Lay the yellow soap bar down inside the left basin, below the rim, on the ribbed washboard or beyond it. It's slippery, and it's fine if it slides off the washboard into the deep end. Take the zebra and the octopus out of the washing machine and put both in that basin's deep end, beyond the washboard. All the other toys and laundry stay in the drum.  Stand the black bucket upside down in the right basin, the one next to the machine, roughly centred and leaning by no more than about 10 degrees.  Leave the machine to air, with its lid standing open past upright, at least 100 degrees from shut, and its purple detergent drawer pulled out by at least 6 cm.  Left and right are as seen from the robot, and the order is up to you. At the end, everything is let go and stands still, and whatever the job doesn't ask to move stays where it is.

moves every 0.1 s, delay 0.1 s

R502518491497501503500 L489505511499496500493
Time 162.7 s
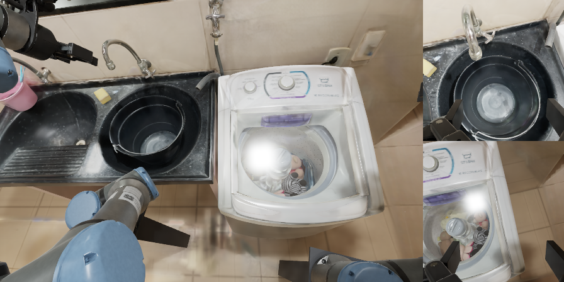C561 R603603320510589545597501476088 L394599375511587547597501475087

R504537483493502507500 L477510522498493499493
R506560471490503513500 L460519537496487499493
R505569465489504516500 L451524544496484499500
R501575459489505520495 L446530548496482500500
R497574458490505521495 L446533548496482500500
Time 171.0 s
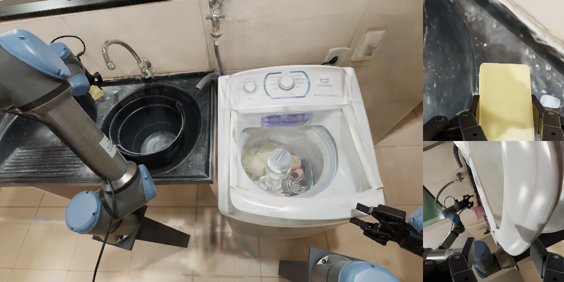C561 R580682281417522552498591459061 L324692434479595524577501564054

R501449514486500501500 L438521482496512499490
R501444517487500501500 L431527478495514499490
R502444519489500500500 L433530476496514498490
R501445522492500500500 L438539473496514497490
R501446524493501500500 L441543471497513496490
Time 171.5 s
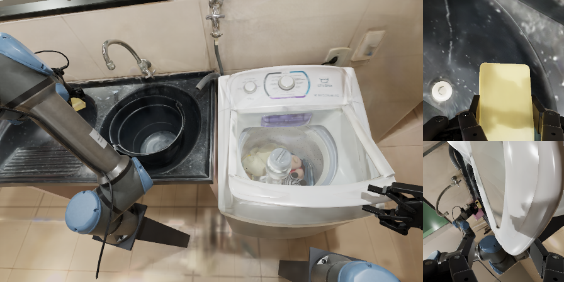C561 R580659287417531546498581442061 L296702426486596522588502547054

R501447527495501501500 L447550471497513496490
R502448528495501501500 L452554471498513495490
R502449532495500501500 L461562472499512494490
R502451534495500500500 L465564473500511494490
R501454538494504497500 L477563476500510494490
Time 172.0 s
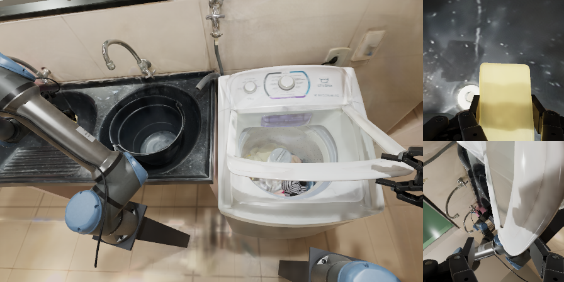C561 R581635299417535544497575434061 L274725413497598521596497528054

R501456540493507494500 L485558479500509494490
R501459542492509492500 L496548484500506495490
R501460544492509491500 L500541486500505495490
R501464546492509491500 L504533489500504496490
R501465548491509491500 L505532490500504496490
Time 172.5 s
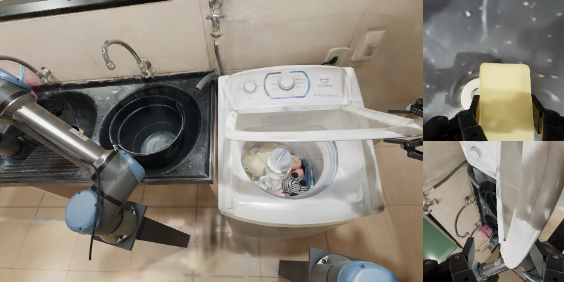C561 R582616318427549548497567426061 L269747405507598521598489517054

R502469550491508491500 L504520493500502497490
R502471551491508490500 L501510497
R502475553492508490500 L500502499
R502477554492508490500 L500502499
R502481555491507490495 L501502499
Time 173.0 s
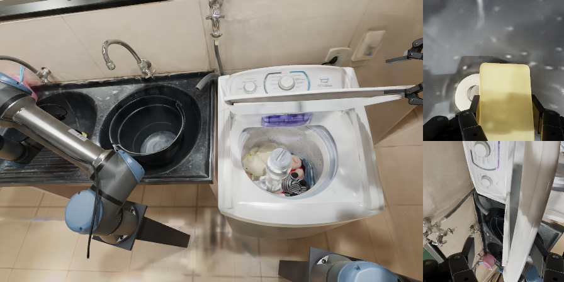C561 R582603341442565549496557418061 L270753403511597521598486514054

R502483556491507489495 L501502499
R502487556491507489491 L501502499
R503489555491507489500
R503493554491506489493
R502496553491505489500
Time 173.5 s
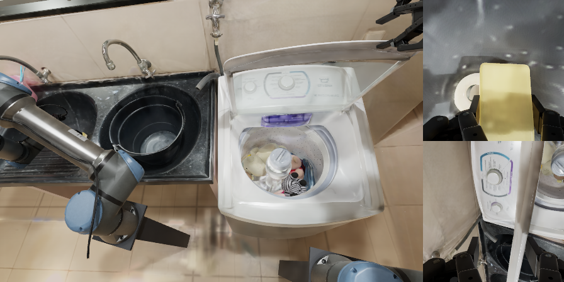C561 R584595366460580544496546411051 L270754403511597521598486514054

R502499551492505489494
R502501549492505490500
R502503546493504491500
R501503545493504491500
R501504543493502493500
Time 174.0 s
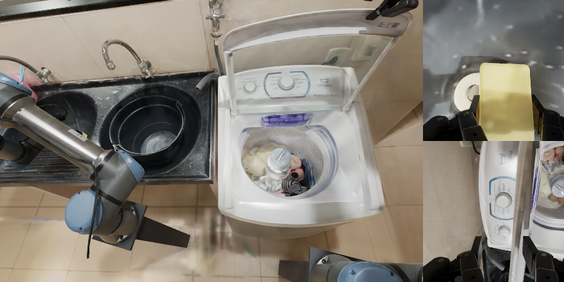C561 R585594388477590536496536407045 L270754403511597521598486514054

R501505542493502495500
R502507540494500499500
R501508539494500500500
R502509537494500501500
R502509535494501500500
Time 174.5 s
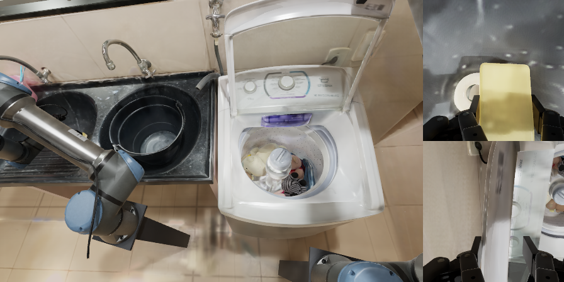C561 R585596406482594528496527404046 L270754403511597521598486514054

R502510532495500500500
R502510530495500500500
R501508519
R501505508
R500503500
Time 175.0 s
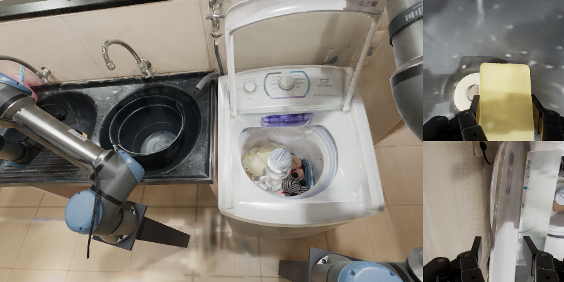C561 R586599419482596521496520402046 L270754403511597521598486514054

hold
hold
hold
R500500500501500500525 L500500500500500500525
R500500500501500500525 L500500500500500500525
R500500500500500500524 L500500500500500500525
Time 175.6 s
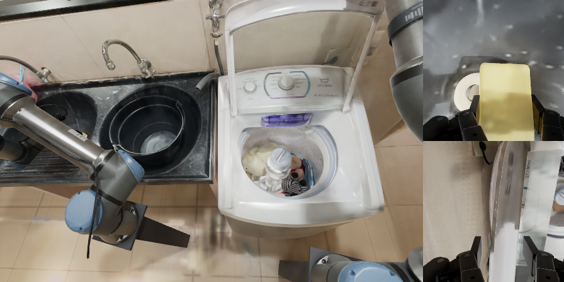C561 R586600419482596521496521402053 L270754403511597521598486514056

R500500500500500500511 L500500500500500500519
L500500500500500500505
R500503500
R500498500
hold
